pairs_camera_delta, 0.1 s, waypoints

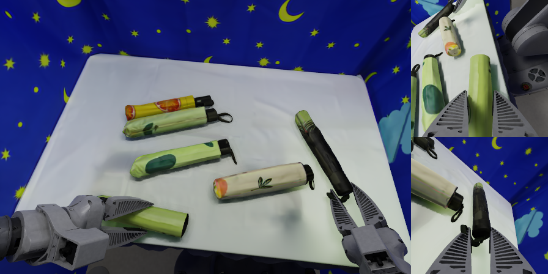R 348 139 546, 12 -57 81, 80 -43 -42, 39. L -144 187 505, 55 19 82, -20 97 -9, 55. Camera 578, 2 -46 -89

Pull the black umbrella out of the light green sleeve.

R: position x=-3 y=+3 z=+7 rotation rx=-1.9 ry=-15.3 rz=+10.3 grip=-22 | L: rotation rx=+0.1 ry=-0.1 rz=-0.1 grip=-21
